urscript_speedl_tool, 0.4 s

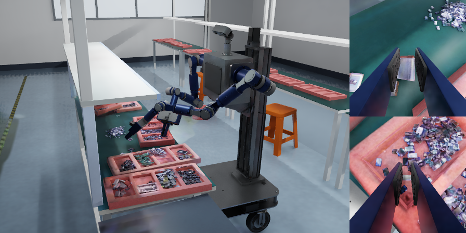R -74 821 1902, -29 82 -49, -86 0 51, 12. L -289 788 1802, -65 71 26, 37 -1 93, 21. Camera 857, 0 34 94, 100 0 0

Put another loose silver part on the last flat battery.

speedl(in_tool([0.000, 0.000, 0.000, 0.00, 0.00, 0.00]), a=5) # right
rq_move(255) # right
speedl(in_tool([-0.018, 0.001, 0.029, 0.00, 0.00, 0.00]), a=5) # left
rq_move(224) # left
